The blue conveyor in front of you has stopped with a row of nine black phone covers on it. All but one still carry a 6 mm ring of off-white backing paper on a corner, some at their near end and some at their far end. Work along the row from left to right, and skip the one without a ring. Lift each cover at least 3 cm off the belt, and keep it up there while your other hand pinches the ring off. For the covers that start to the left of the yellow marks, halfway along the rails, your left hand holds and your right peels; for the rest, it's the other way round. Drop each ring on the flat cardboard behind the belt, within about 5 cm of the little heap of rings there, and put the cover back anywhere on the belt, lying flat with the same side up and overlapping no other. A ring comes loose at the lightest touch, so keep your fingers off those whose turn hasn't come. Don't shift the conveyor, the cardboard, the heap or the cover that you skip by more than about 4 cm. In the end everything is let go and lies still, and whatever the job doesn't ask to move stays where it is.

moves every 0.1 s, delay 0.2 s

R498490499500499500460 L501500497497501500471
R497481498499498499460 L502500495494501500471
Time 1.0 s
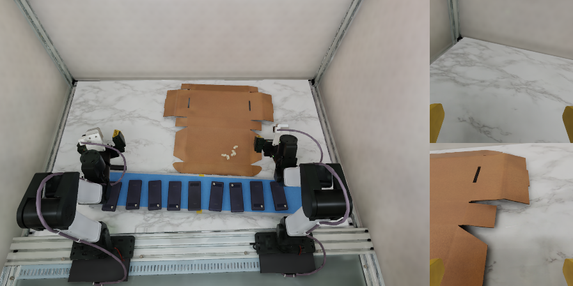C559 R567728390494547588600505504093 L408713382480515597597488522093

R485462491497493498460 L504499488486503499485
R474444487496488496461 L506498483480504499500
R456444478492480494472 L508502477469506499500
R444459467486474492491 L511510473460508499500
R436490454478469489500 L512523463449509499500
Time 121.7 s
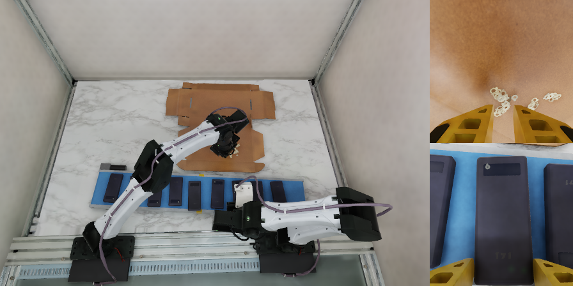C559 R534733321502582557600495504045 L524740379516597519562475574015

R488505501500500507490 L498466499501501500500
R489503501500500506490 L495453498501503501500
R489503500500500506516 L483456493503510504500
R490503500500500505516 L473462488506516507500
R490496500499500505515 L460479482509526511500
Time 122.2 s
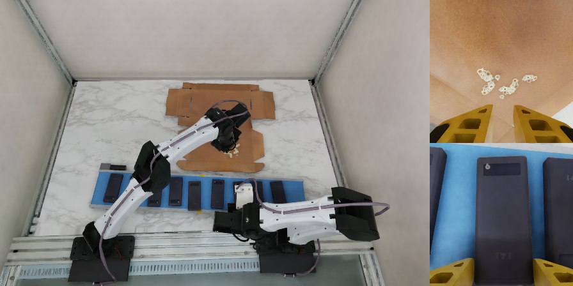C559 R535735321503582557600494504045 L525729381520595522562470573015

R491488500499500505500 L459486485513532510500
R492474500499500505500 L459487491519539508500
R492460500499500504500 L460486498523544506500
R496452503495500504500 L458485500526548506500
R505452506490500501500 L458483501528550506500
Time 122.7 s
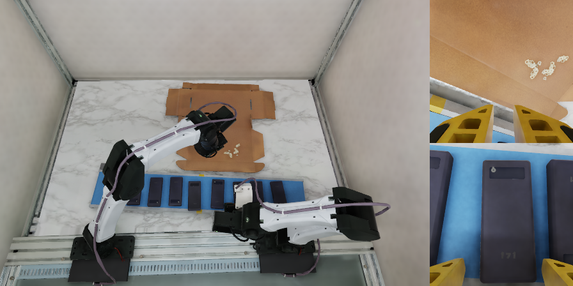C559 R532730322499582558600498504060 L505720368515596525588476541015

R519465512478500498506 L459482501528552506500
R525476515469498497506 L460482500529553507500
R528488516459495498500 L464483499527552507500
R524494514453490501500 L468485496525551507500
R518497512451487504500 L476486495522547506500
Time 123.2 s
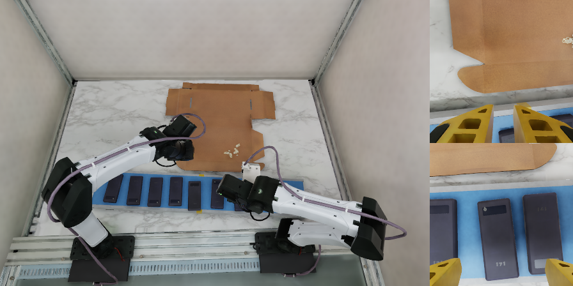C559 R540717332505592538599499489066 L481715363524589539596482480015

R513498511451486507500 L480489495520543505500
R509499506457487510500 L489492496516536503500
R507496504464489511500 L494494497512530502500
R502502495474491510500 L503496499508522500500
R498507491483493509500 L508498500505516499500
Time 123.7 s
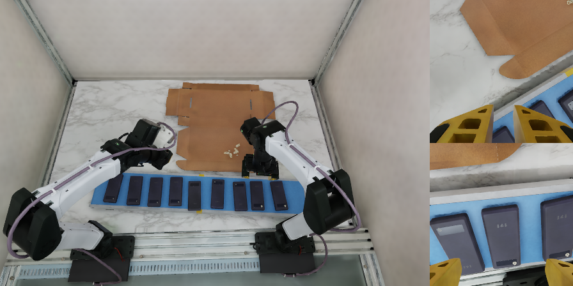C559 R550719342507599487599492492066 L468711360534583544582497442015

R495509489490496508500 L510500500503511498500
R495510491493498507500 L509500501502507497500
R496509492494500506500 L508500502502505496500
R495506496496500506500 L508501502501505496500
R494503499498501506500 L507500502501504496500
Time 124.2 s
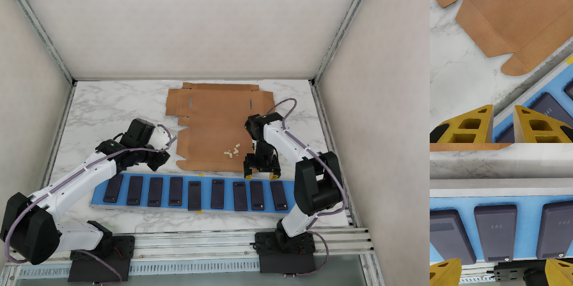C559 R551723341505596471600494499066 L468710360538582543574501432015

R494502500498501506500 L505498503501502497500
R494502499498501506500 L504500502
R494502499498501506500 L501501501
R495502499498501505500 L500502500
R496501499499500503500 L499503500
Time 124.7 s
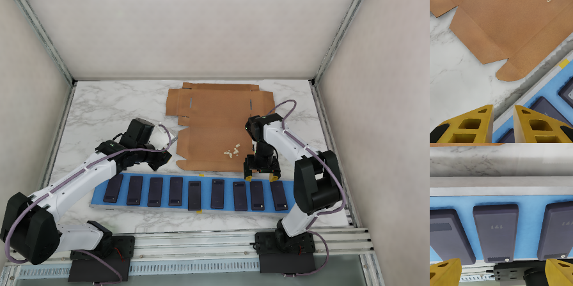C559 R551724341503595470600496499066 L470710360543580542571500429015

R498501500 L499503500
L499503500
L499502500
L499502500
L499502500
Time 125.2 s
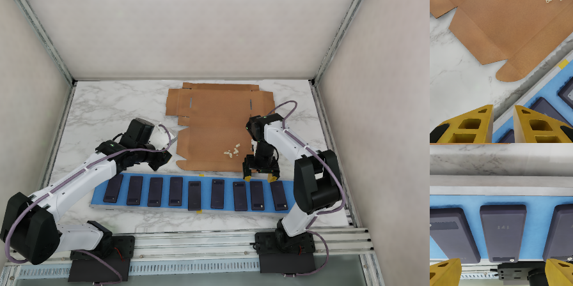C559 R550724341500595468600500499066 L470710360543580542571499429015

L499502500
L499502500
L499502500
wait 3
R501503500500500500490
R501506500500500500490
R500512501500500499495
R500516503
R500517504
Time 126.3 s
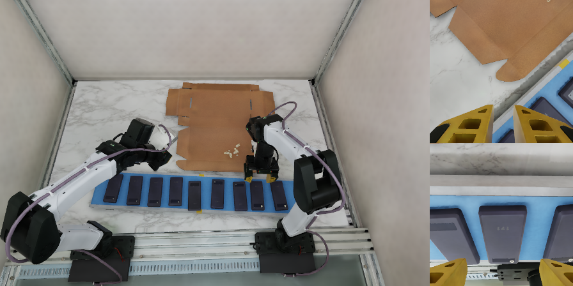C559 R550725340500595468600500499056 L470710360543580542571499429015

R499517504
R499512505
R499509505
R499507504
R500506503
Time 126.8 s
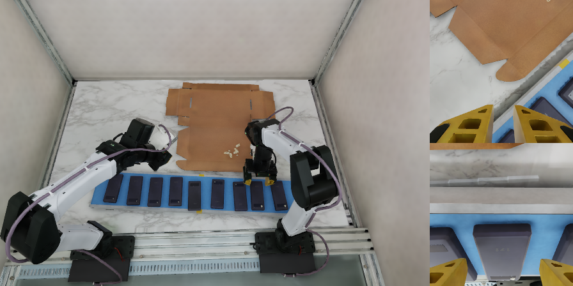C559 R550732340500594467600499499056 L470710360543580542571499429015

R500506502
R500507502
R500507502
R500507502
R500505502
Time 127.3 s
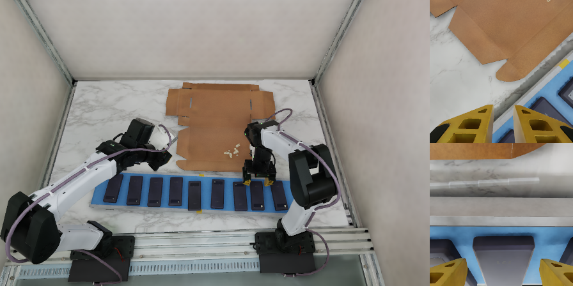C559 R550734340500595468600500499056 L470710360543580542571499429015

R500504502
R500502501
hold
hold
hold
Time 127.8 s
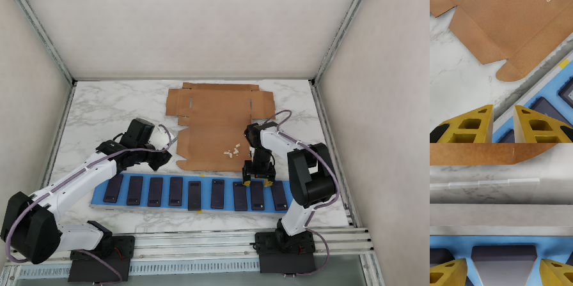C559 R550736341500595468600500499056 L470710360543580542571499429015

hold
R501500500500500500460
R501500500500500500460
R501500500500500500460
R501500500500500500460
R501493500500500500460
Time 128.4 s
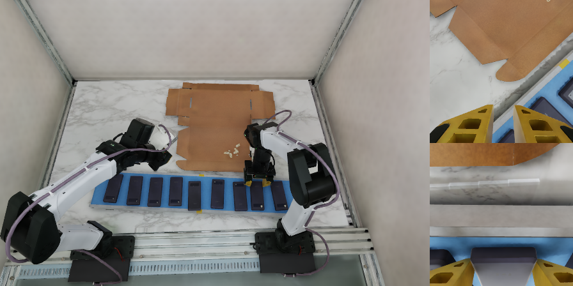C559 R550736341500595468600500499045 L470710360543580542571499429015

R500486500
R499475501
R497463502500501500490
R487460511501507500490
R477462517501512499490
R464470525501520498490 L510500498
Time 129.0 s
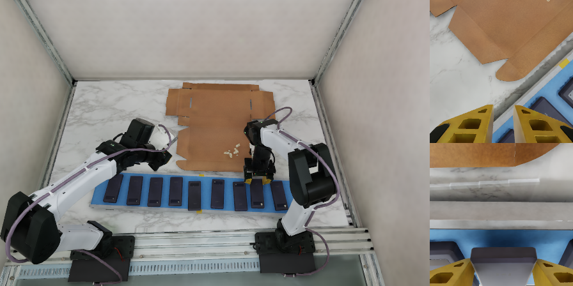C559 R549731344499595470600500498045 L470710360543580542571499429015

R452479530500526498490 L519499497
R444486534499532499490 L537498494
R441486538499536499490 L555493492
R441485540500537499490 L564487496503499498500
R442485539500537499490 L565481501505497496500
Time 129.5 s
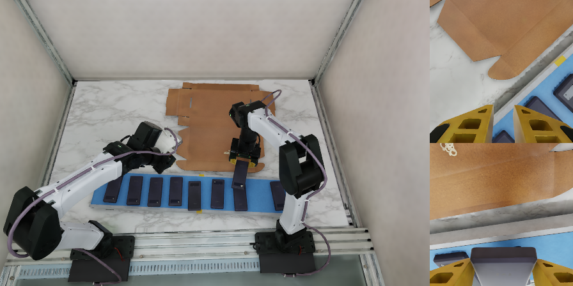C559 R531725360494597478596499471045 L477714356540584537569499428015

R451487529498533499490 L552486507506495495500
R459488522497529499490 L541492511505494495500
R474490510496521499490 L528498515505495495500
R485492501496515499490 L523498517505496494500
R494493494495509499490 L519493515506498493500
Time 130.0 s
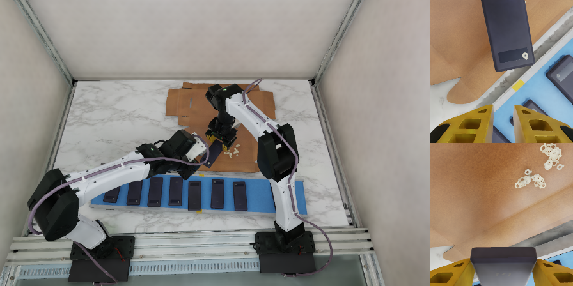C559 R513722376488598486581502441045 L494716354538585537569500428015

R496493493496505500490 L518489512506499493500
R495494494497503501490 L515487509506499494500
R495494494497502501490 L513489508505499495500
R495495494497501501490 L512490506504499496500
R495495494 L512490505504500496500
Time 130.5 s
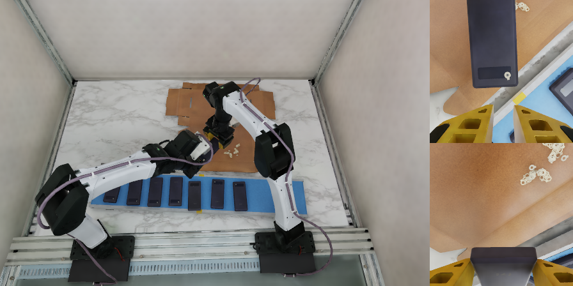C559 R512722377488598486575500434045 L496718356539583539571500429015

R495495495 L512490505504500496500
R496497496 L511490505503500496500
R498499498 L509491504503500497500
L506492504502500498500
L504495502
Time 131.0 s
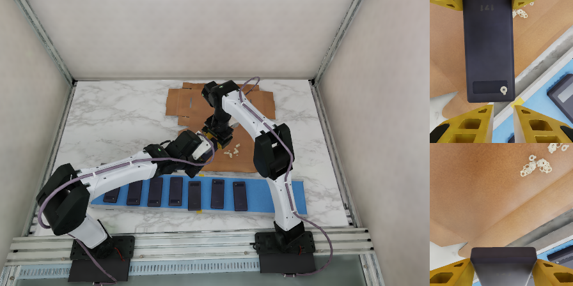C559 R510720376487598484575499433045 L498717357540582541571500430015

L501498501
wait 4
L500502501
L502503502
L504506504
L505506506
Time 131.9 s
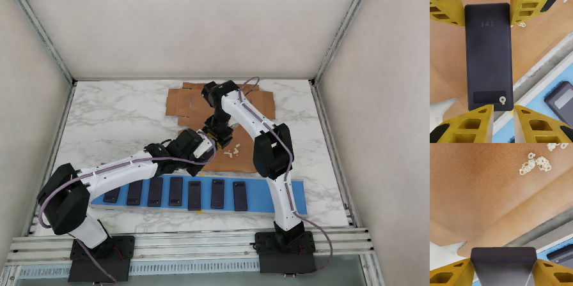C559 R510720376487598483575498433045 L499716358541581542571500430015

L505507506
L505506506
L502504504
L500504502
L499502500
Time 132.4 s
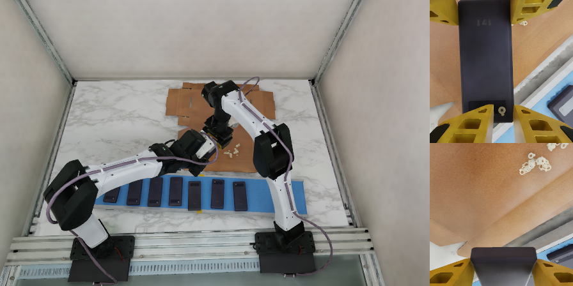C559 R510720376487598483575498433045 L501719359541581542571501430015

L497504499
L496505499
L496505498
L496505498
L495506498
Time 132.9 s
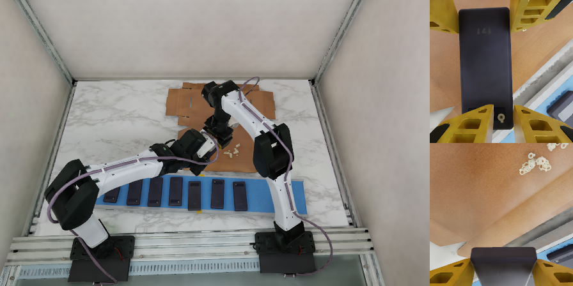C559 R510720376487598483575498433045 L502719360542580543571500430015

L496506498
L496505497
L498503497
L498501498
L498501498
L498501498
L499501498
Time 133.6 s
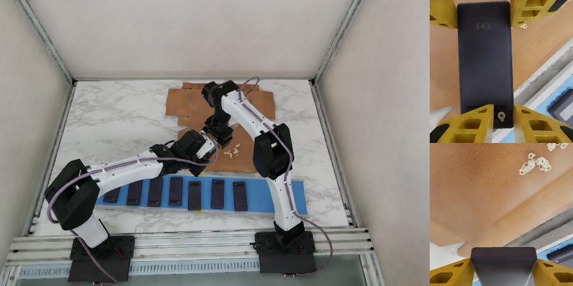C559 R510720376487598483575498433045 L501720360542580543571500430015

L499500498
L499500498
L498500498
L498500498
L498500498
L498500498
L498500498
L498501498
L498501499
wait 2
L499502499
L499503499
L500504500
L500505500
L500505500499500500495
L500505500499500500495
L500505500499500500495
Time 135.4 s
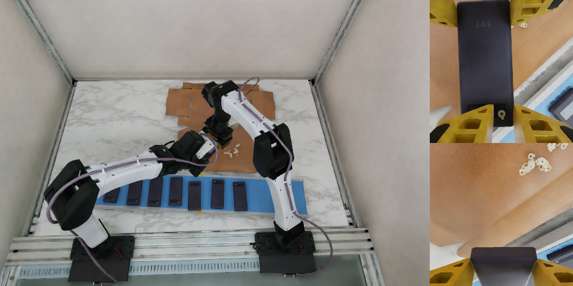C559 R510720376487598483575498433045 L501720360542580543571501429014

L500505500500500500495
L500505500500500500495
L500505499
L500504499
L500504499
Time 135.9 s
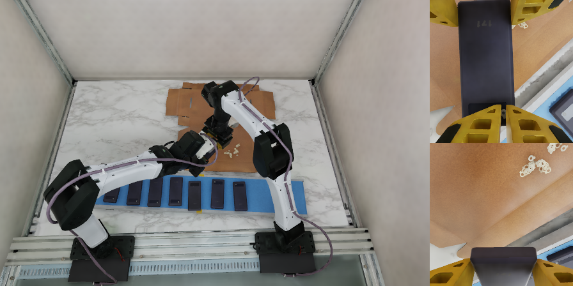C559 R511721376488598484575498434045 L501720360542580543571501430003

L499504499499500501506
L499500498
L498496497
L496490495
L494483493
R501499498 L494479493
R504500498500499500490 L495478494
R517502490501493499490 L497480497
R529503482500488499490 L500481500
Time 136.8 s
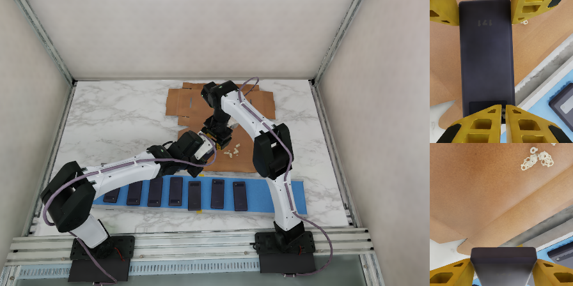C559 R509720375486597482575499434045 L499719358540581542571501430003

R544502469500480500490 L505479504503500496500
R552497466502474502490 L508476506504500494500
R558496461502469504490 L510475508505500494500
R561499459502465504490 L510476507505500494500
R562503459502463503490 L511480508504500495500
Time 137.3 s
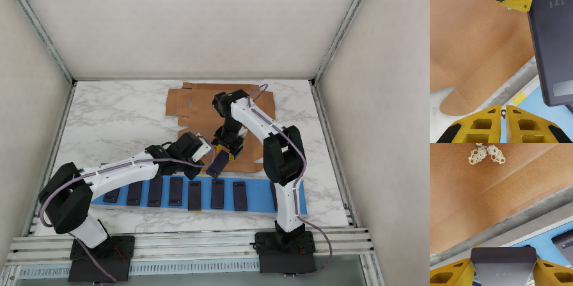C559 R522722363490596473585494447045 L497720356537584539571501429003

R562506459502463502490 L509488508503499496500
R555508465502466501490 L518498515
R550509470502469501490 L528505522
R536515481503476500490 L544512534
R526521489503482499490 L553523540
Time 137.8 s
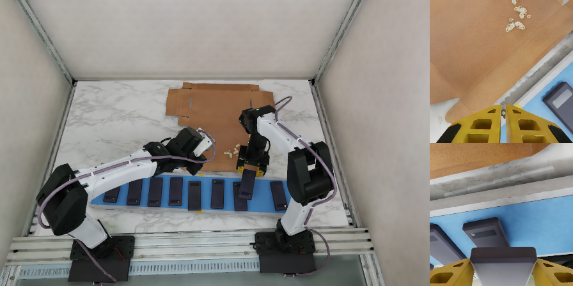C559 R544723344494594466599501484045 L502712360543579543571500429003

R516523497503488498490 L556529541
R512524501504492497490 L556531540
R511518502503495497490 L548539533498499502500
R511514501502496496490 L539549528497499503500
R511510500501497496490 L523559515496499504500
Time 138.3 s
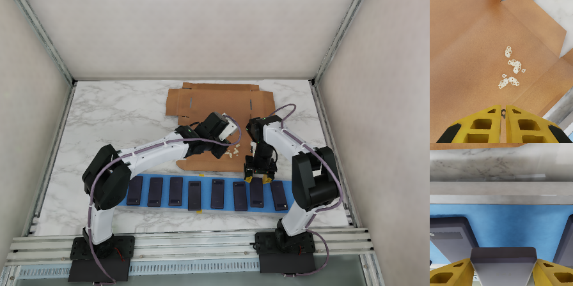C559 R548728341496594467600503496045 L522716376544578544571501429003

R511509498501497496490 L512563506496499504500
R511509497500497496490 L506557501497499503500
R512508496499497495490 L506551501
R510506498500498496490 L504544499
R506504499 L502541498
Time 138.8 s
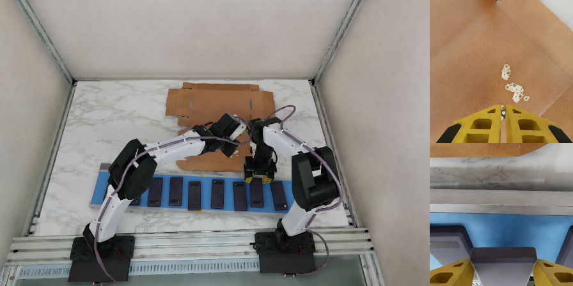C559 R549730341497595468600502499045 L530729383543580543570501429003

R504502499 L501535497
L501532497
L500532497498499502500
L499533496497499502500
L499533496497499503500
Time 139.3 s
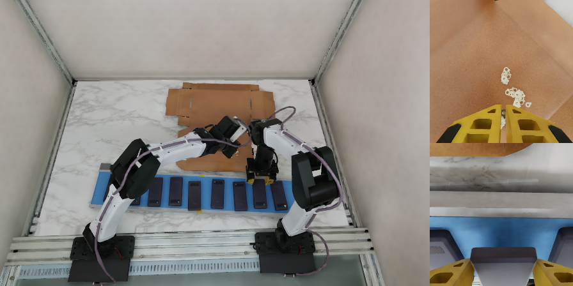C559 R551731341500595469600500500045 L530731383543579544570501429003

L499530495497499503500
L499519497
L500505499
L501496502
L501495503
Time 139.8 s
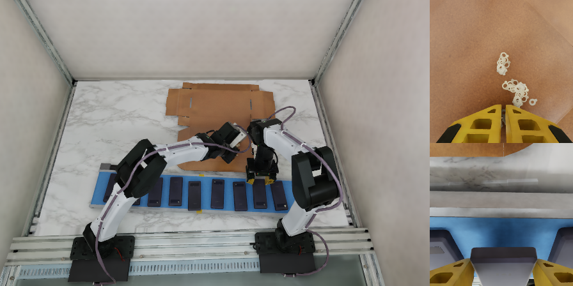C559 R551731341500595469600500500045 L530741381541582541570501429003

L500496502
L500497501
L500497501
L500497501
L500497501
L500497501
L500497501
L500497501
L500497501
L500497501
L500497500
L500497500
L500497500
L500497501
L500497500
R500502500 L500497500500500500514
R499505500 L500498500500500500512
R499509499 L500498500500500500507
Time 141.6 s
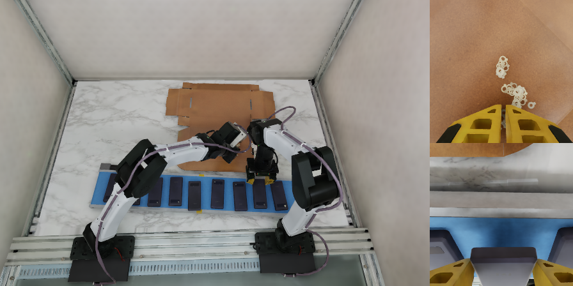C559 R551731341500595469600500500045 L530740381541581542571500429005

R499514500
R498514501 L500490500
R498514502 L500481500
R498511503 L496464499
R498509502 L493449498
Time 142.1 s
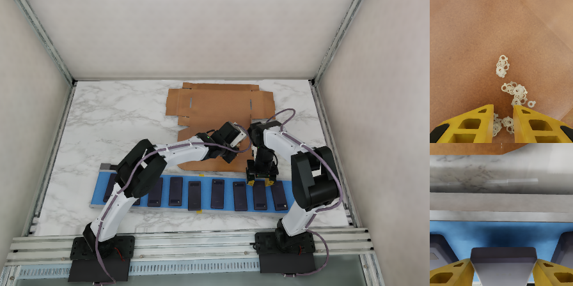C559 R551733340500595469600500500045 L530739381541582541571500429015

R498507502499500500516 L479443492
R498507501499500500516 L468442488
R498500501499500500514 L449457482
R498492501 L433479478
R498476501 L423495474498501503500
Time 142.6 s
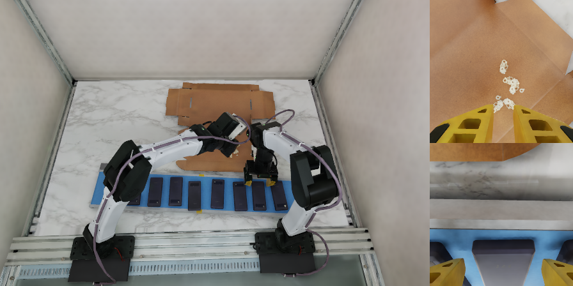C559 R551735341500595469600500500060 L524718379543579544571500430015

R498462501 L424497473
R509451500499499500500 L427491473501503500500
R520446496499497500500 L431485474503504498500
R538454491498495499507 L436485475503505498500
R550464489497492499507 L440490475502505499500
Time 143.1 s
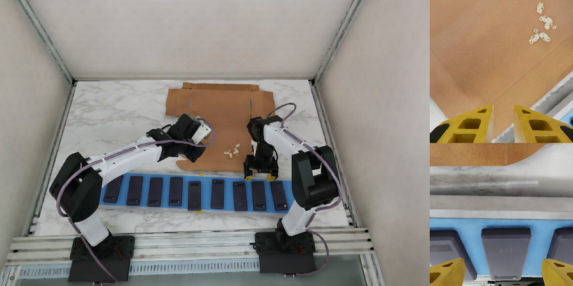C559 R551728343499595470600501499060 L494715369539582542574500433015

R547482488497490498500 L450497476500506501500
R539495491498489499500 L458504476498506502500
R522504493499489499500 L474509480497506502500
R512511492499492499500 L485512484496506502500
R505510496501494499500 L494513487496506502500
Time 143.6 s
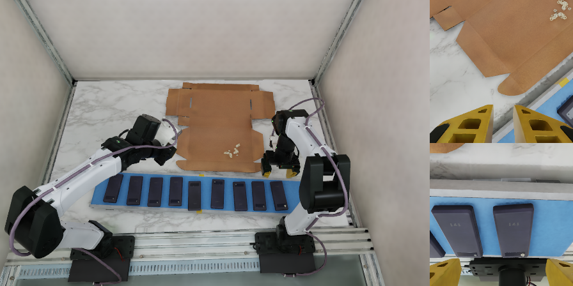C559 R568721342500594467600501503066 L471706363541578547575501433015

R503507501503496500500 L496512490497505502500
R502503504503497500500 L496511491498504501500
R502500503503497500500 L497511492498503501500
R502499502502498499500 L497511492498503501500
R502499501 L497510493498503501500
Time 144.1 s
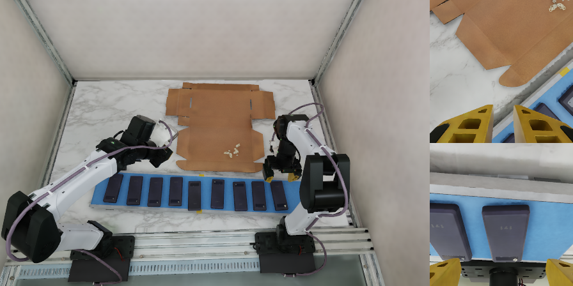C559 R568725341501594466600501506066 L470707362542579545573500431015

R502499501 L497507494
R502499501 L499503497
R502499500
R501499500
hold
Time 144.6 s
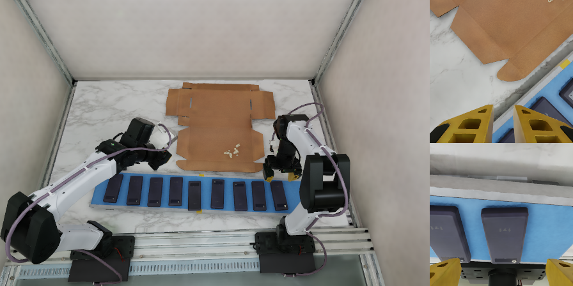C559 R569725341502594467600501507066 L470709360542580542571500430015

hold
hold
hold
hold
hold
hold
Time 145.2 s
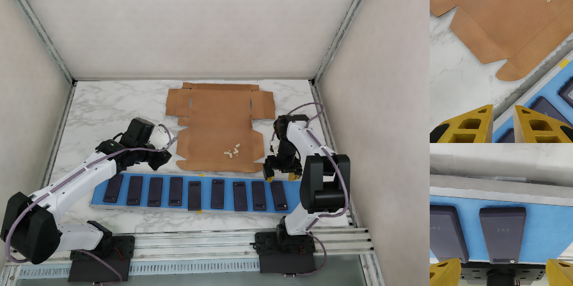C559 R569725341502595468600500508066 L470709360542580542571500429015

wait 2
R500503501500500500494
R500505502500499501494
R500511504
R500516506
R500519505
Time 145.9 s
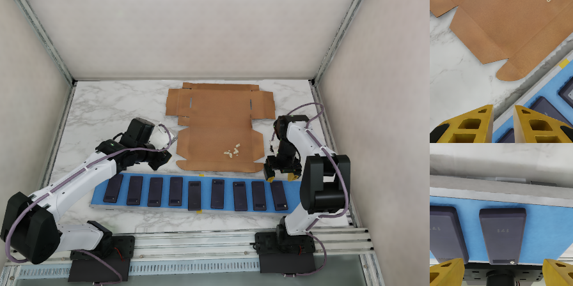C559 R569725341502595468600500509061 L470709360542580542571500429015

R500521504
R500520503
R499518503
R499517503
R500517502
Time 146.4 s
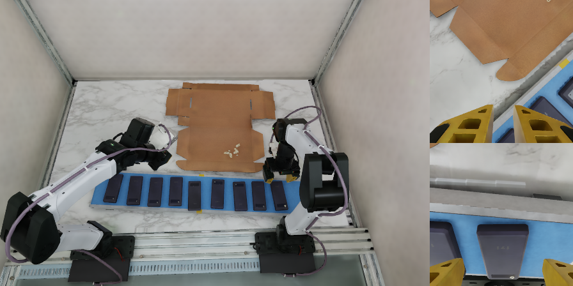C559 R569730342502595470600500509061 L470709360542580542571500429015

R500516501
R499515500
R499512500
R500510500
R500508500
